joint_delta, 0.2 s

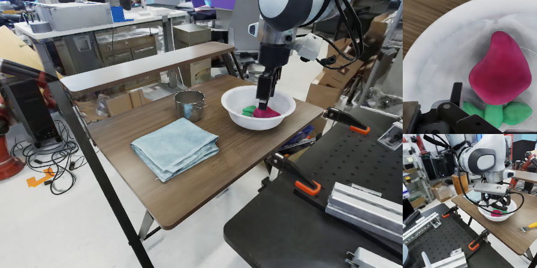R joints 5 26 -8 -135 7 161 -32, 501 -35 68, -1 -2 -100, -40 92 -1, 82. Camera 181 468 372, 63 -51 -59, -64 -77 -2

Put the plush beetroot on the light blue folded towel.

R470551530520514537470499
